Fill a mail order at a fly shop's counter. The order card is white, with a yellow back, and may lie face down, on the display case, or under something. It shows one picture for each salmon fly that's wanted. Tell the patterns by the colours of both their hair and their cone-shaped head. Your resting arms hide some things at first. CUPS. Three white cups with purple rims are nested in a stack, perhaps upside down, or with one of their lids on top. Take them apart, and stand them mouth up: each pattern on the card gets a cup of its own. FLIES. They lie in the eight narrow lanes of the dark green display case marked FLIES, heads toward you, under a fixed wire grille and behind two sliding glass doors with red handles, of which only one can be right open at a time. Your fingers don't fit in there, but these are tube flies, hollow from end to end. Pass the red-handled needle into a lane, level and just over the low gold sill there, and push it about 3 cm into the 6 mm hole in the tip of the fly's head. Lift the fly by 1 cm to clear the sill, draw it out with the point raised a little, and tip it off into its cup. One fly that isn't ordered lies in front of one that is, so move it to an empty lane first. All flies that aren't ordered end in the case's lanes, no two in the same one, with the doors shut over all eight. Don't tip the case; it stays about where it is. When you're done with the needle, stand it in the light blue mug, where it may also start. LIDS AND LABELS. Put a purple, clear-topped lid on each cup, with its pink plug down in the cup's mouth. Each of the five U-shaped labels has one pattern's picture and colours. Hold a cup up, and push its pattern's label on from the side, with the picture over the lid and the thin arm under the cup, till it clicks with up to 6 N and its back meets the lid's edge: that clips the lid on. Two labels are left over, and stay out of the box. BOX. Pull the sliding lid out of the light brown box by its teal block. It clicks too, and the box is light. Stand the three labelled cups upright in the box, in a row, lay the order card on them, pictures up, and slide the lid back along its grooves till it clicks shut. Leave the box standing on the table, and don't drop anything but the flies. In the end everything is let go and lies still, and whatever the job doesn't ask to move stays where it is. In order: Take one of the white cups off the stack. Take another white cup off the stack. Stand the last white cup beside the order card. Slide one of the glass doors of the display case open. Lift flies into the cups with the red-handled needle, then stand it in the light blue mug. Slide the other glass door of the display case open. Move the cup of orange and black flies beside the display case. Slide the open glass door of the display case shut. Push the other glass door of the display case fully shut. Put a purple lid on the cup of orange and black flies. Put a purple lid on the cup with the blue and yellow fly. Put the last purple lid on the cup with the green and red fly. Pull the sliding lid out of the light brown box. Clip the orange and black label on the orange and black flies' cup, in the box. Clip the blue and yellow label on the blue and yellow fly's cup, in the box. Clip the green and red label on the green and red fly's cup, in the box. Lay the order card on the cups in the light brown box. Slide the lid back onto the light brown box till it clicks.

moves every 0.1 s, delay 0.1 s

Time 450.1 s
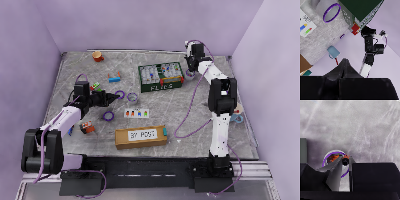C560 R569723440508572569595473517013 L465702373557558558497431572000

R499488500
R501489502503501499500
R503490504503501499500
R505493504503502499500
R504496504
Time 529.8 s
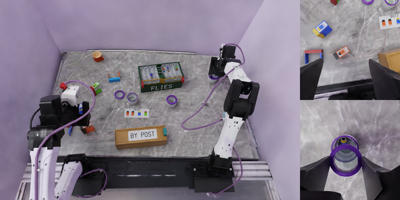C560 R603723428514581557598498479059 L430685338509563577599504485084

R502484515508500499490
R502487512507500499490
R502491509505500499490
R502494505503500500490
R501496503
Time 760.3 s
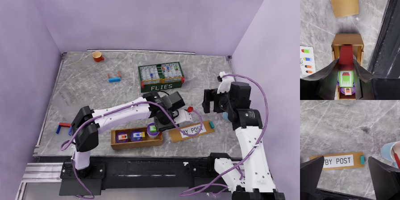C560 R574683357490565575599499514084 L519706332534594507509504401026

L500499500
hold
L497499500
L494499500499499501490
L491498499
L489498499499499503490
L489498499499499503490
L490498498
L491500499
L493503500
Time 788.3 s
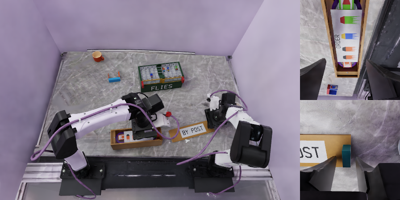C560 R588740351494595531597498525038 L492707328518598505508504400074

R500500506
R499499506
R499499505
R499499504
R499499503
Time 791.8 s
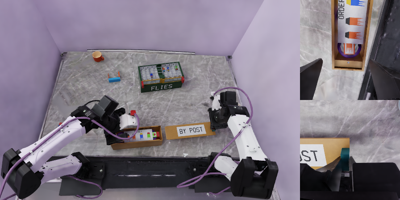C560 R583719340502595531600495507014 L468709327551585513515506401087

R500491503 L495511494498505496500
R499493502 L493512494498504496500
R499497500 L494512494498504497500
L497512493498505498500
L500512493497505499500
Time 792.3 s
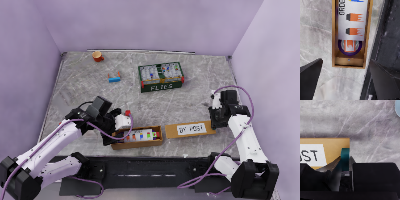C560 R582717341503594533600494508014 L466710327556581514515507401087

L501511494497504500500
L501511494496504500500
L500511495497503501500
L500511495497503501500
L500511495497503501500
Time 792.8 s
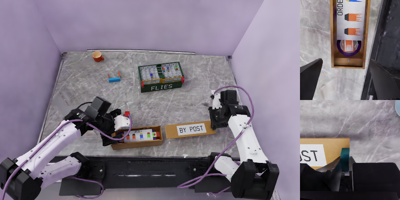C560 R582717341503594533600494508014 L466710326557581513513506401087

L500508497497502500500
L501504499
hold
hold
hold
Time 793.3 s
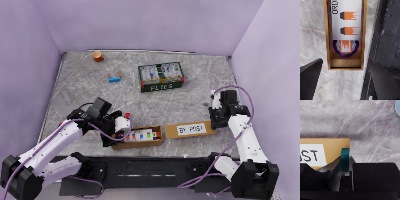C560 R582717341503594533600494508014 L466713325557581509511504401087

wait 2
L499504501
L499509502
L499513502
L499515501
L500514502
L501514502
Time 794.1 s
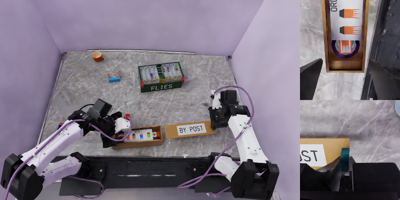C560 R582717341503594533600494508014 L465717325557582509511503401087

L501515502
L501515502
L502512502
L502510503
L502509503
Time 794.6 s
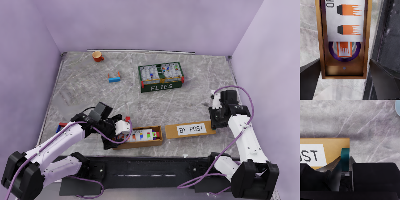C560 R582717341503594533600494508014 L465723325557582509511503401087

L501509502
L501510502
L501509502
L501506502
L501503502
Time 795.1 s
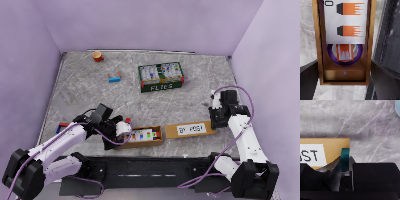C560 R582717341503594533600494508014 L465726325557582509511503401087

hold
hold
hold
hold
L499501499500500501460
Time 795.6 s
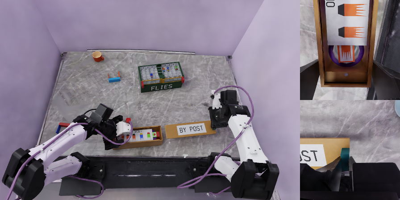C560 R582717341503594533600494508014 L466726326557581509511504401087

L499501499500500501460
L500501499500500501460
L499501500500500501460
L499501500500500501460
hold
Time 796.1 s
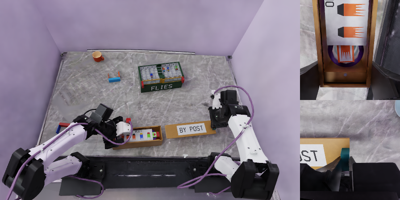C560 R582717341503594533600494508014 L466726326557581509511504401077

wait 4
R498501499501500500490
R496502499
R495503498502501501490
R493504497
R493505496501501500490
R493505496502501500490
R495505497
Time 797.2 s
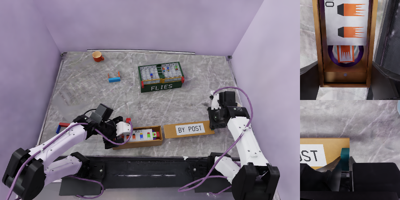C560 R581717341502593535600495507014 L466726326557581509511504401077

R498504498
R500502499
R500503499
R500503499
R500503499
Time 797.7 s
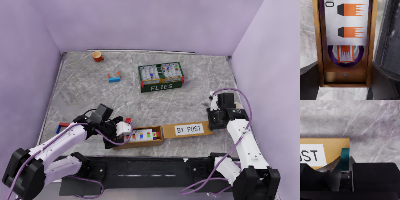C560 R580717341502593537600495506014 L466726326557581509511504401077

R500502499
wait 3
R498501499
R497501499
R495501499
R496500499
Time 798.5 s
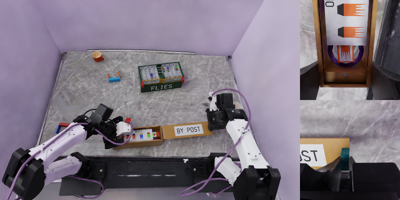C560 R579718340503593536600495507014 L466726326557581509511504401077

R496499499
R496499499
R496500499
R496501499
R497503499
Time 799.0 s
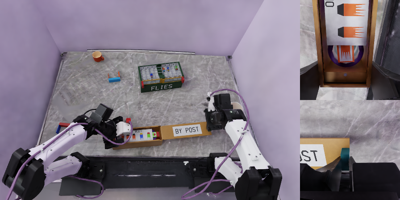C560 R577718340503593537600495507014 L466726326557581509511504401077

R497505498
R497506498
R498506498
R498505499
R498504499
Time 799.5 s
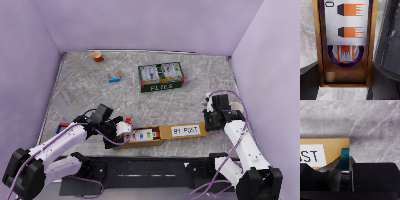C560 R575720340502593537600496506014 L466726326557581509511504401077

R498503499
R498502499
R497502498
R496502498
R499502498
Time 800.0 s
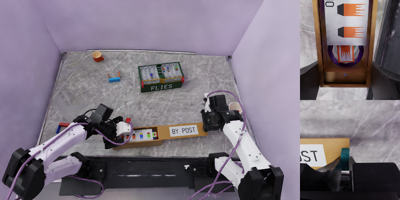C560 R573720340501593537600496507014 L466726326557581509511504401077

R500500500500500500490
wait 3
R501501500500500500490
R502503500
R503504500
R504505500
R505505501
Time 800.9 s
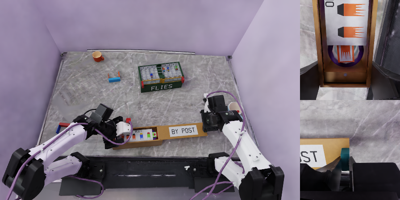C560 R573720339501593537600496506014 L466726326557581509511504401077

R506505501
R503504501
R500502501
R497501501501498497490
R496500501501499497490
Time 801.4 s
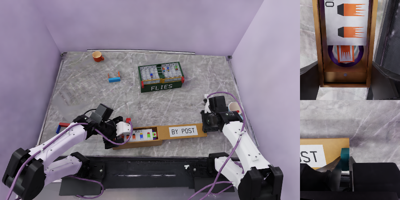C560 R573721339500593537600498505014 L466726326557581509511504401077

R494500501
R492500500
R500500500500500500490
R500500500
hold
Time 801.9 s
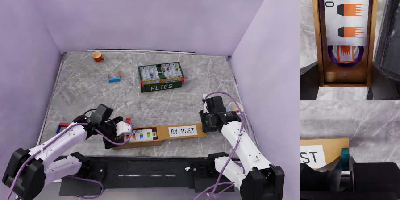C560 R572721339503593538600495505014 L466726326557581509511504401077

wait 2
R492499499
R485499498500499499490
R479498497
R473497497500500498490
R474496496
R475496496499503497490
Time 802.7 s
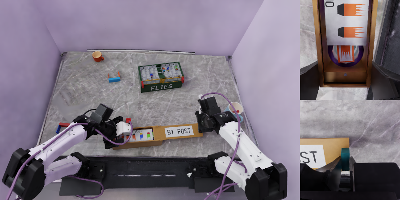C560 R566721339504592540599493507015 L466726326557581509511504401077

R469497494498503499490
R466498492498503499490
R462499492498503499490
R460500491498504499490
R456500491498503501490
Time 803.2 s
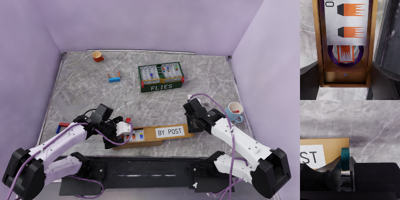C560 R553720338505591541599491508015 L466726326557581509511504401077

R454501491497503501490
R454501491497503501490
R454501492498503501490
R455501491498503500490
R456502492499503500490
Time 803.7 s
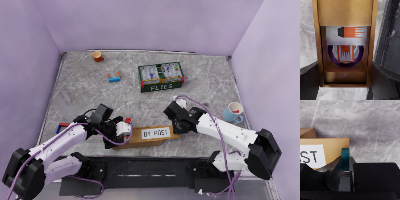C560 R537720336502592540600494507014 L465726326557581509511504401077

R461502492499503499490
R467502493499502498490
R479502494499502497490
R485502495499502496490
R488502495499502496490
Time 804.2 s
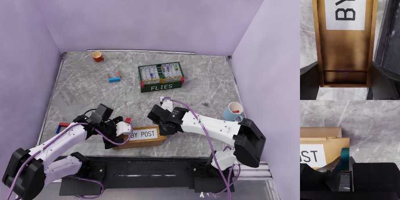C560 R521720335500592539600497507014 L465726326557581509511504401077

R487502496499502496490
R488502496499501496490
R488502496500501497490
R493502497500501496490
R495502497500501496490
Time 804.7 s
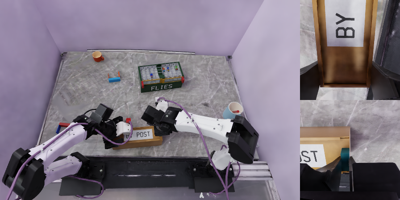C560 R517720334501592538600496506014 L465726326557581509511504401077

R492502497500501497490
R489502496
R486502496
R487502496
R487502496
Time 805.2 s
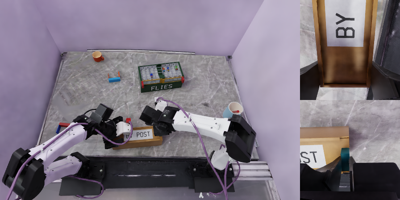C560 R517720334504592538600493505014 L465726326557581509511504401077

R487502496
R486502496
R486502496
R487502496
R486502496
R486502496
R489502497500500501524
R492502498500500501524
R495502498500500501522
R499503499
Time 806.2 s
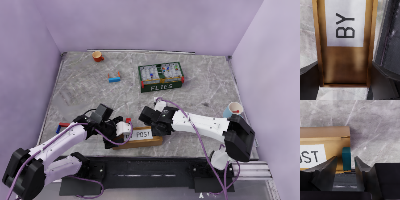C560 R516720334504592538600493505036 L465726326557581509511504401077

R502503499 L499500500500500500514
R504503498 L499500500500500501511
R505502499 L500500500500500500511
R505502499
R505503498
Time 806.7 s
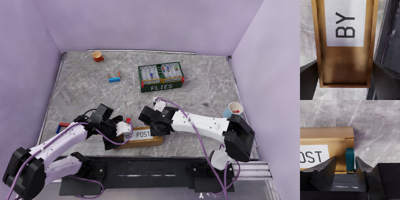C560 R515720334502592538600495506037 L465727326557582509511503401087

R504502498
R505503498
R505502499
R505502499
R504502499
R504502499
R504502499
R504502499
R504502499
R504502499
R504502499
R504502499
R504495499 L500494499
R504488499 L500488499
R504482499 L500482499
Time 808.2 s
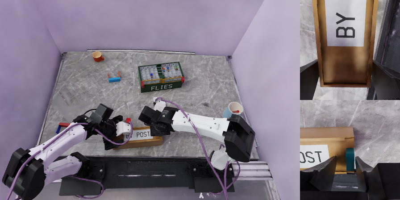C560 R515720334502592538600495505037 L465726325557582509511504401087

R503475499 L501476501
R501464501 L502470503
R497455503 L502468503
R505453507505500503500 L496463504501495500500
R516455510507499503500 L491459506501491499500
